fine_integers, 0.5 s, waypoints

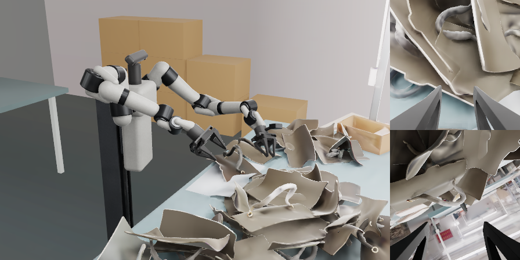R 498 -337 249, 82 -11 -56, 42 79 45, 59. L 663 -34 134, 43 -63 -65, -67 -70 25, 34. Base. Camera 774 -1696 844, -25 91 -34, 97 26 0
49765,-33696,24945,7591,20429,2488,5930,66340,-3372,13401,23352,-7831,9075,3447,0,0,0

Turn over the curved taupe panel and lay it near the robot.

48989,-39524,28578,10972,19182,5122,6051,65650,-7764,11941,21561,-3674,10310,3478,0,-1,-7
